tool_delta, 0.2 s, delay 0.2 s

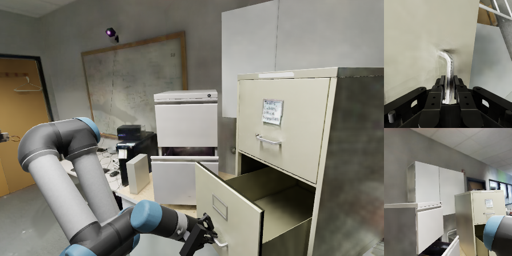R 47 521 548, 66 64 39, -55 77 -33, 12. Camera 749, -1 24 97, 100 4 0

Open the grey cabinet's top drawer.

R498500497500500500524
